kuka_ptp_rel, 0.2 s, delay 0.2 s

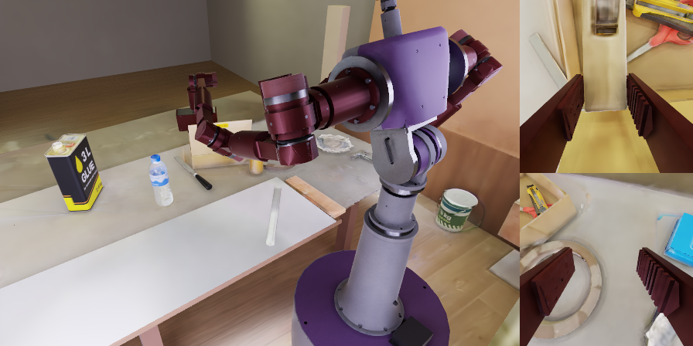R joints 142 -98 -89 -96 2 84 -13, 603 -188 172, 65 16 -74, 24 -97 0, 53. L joints -1 95 -47 -36 -39 81 1, 740 214 124, 23 -14 -96, -48 -87 1, 33. Camera -460 801 804, 67 -51 -55, -61 -79 0

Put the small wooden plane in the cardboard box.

L: PTP_REL {A1 0.82, A2 0.71, A3 0.38, A4 2.51, A5 0.46, A6 -3.08, A7 0.11}
L: GRIP(19.8)
